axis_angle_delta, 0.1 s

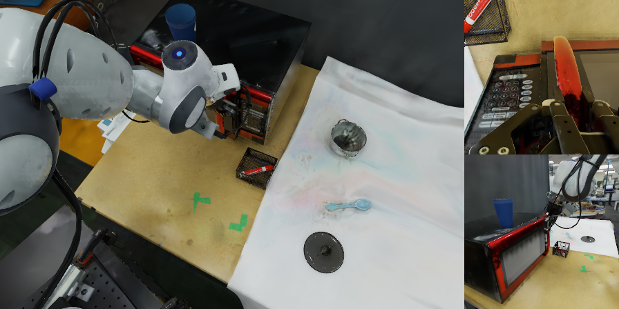R 673 117 217, 33 4 -94, -14 99 -1, 23. Camera 297 -242 955, 35 29 -89, 64 -77 0

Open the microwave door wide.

position: -4.8 0.0 -0.1; rotation: -0.03 0.73 -0.68 3.6; gripper: 0.0
